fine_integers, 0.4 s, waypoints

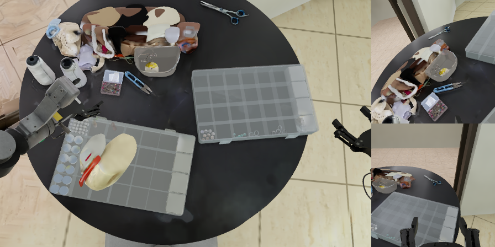R 359 -421 241, 88 38 -28, 39 -92 -1, 70. L 455 187 140, 70 -44 -56, -67 -68 -30, 70. Camera 151 0 857, 30 -8 -95, -2 -100 7
35885,-42074,24088,-22825,-4590,-17174,7040,45491,18746,13986,24087,-12078,14252,7040

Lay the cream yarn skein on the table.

35885,-42074,24088,-22825,-4590,-17174,7040,45094,16748,15389,20770,-17987,13140,7040
